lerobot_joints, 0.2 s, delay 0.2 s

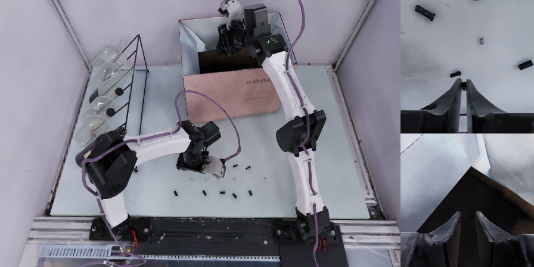R joints 21 136 153 -43 -21 -10, 561 -30 298, 65 64 -41, 70 -71 1, 19. L joints -50 103 69 -57 0 54, 212 96 49, 0 -1 -100, -97 24 0, 6. Camera -183 9 954, 51 3 -86, 2 -100 -3
{"right_j1.pos": 21.4, "right_j2.pos": 136.4, "right_j3.pos": 153.3, "right_j4.pos": -43.2, "right_j5.pos": -21.2, "right_j6.pos": -10.5, "right_grip.pos": 22, "left_j1.pos": -50.0, "left_j2.pos": 102.9, "left_j3.pos": 69.4, "left_j4.pos": -56.7, "left_j5.pos": -0.1, "left_j6.pos": 53.7, "left_grip.pos": 7}

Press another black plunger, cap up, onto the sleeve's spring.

{"right_j1.pos": 22.1, "right_j2.pos": 128.5, "right_j3.pos": 152.6, "right_j4.pos": -56.6, "right_j5.pos": -22.9, "right_j6.pos": -12.8, "right_grip.pos": 23, "left_j1.pos": -46.2, "left_j2.pos": 93.0, "left_j3.pos": 64.3, "left_j4.pos": -58.2, "left_j5.pos": 3.0, "left_j6.pos": 44.3, "left_grip.pos": 1}
